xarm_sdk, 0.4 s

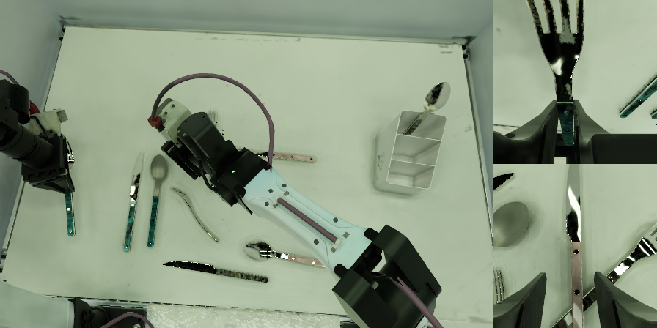R 373 135 85, 45 61 -65, 81 -59 2, 41. L 282 401 77, -7 -2 -100, 26 -97 1, 12. Camera 157 -4 749, 28 2 -96, 6 -100 -1
right.set_servo_cartesian([373.2, 135.1, 84.9, 178.5, -49.2, 55.0])
right.set_gripper_position(391)
left.set_servo_cartesian([282.1, 401.0, 76.6, 179.7, 4.0, 15.1])
left.set_gripper_position(114)

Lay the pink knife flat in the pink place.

right.set_servo_cartesian([384.9, 137.8, 80.0, 179.0, -49.4, 55.5])
right.set_gripper_position(396)
left.set_servo_cartesian([268.6, 458.5, 53.4, 180.4, 4.7, 2.6])
left.set_gripper_position(0)
